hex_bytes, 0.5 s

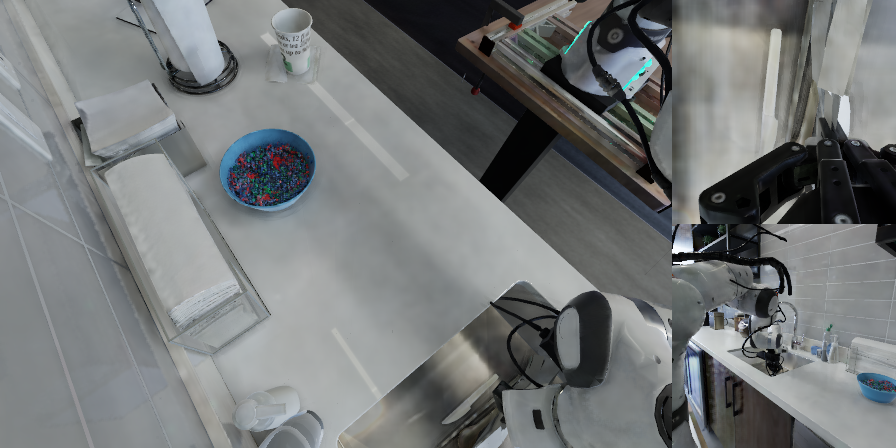R 295 669 -42, -3 100 -4, 66 -2 -75, 2. Camera 739, 0 90 45, 100 0 0

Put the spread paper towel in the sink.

8077FF8018027F5807FF6
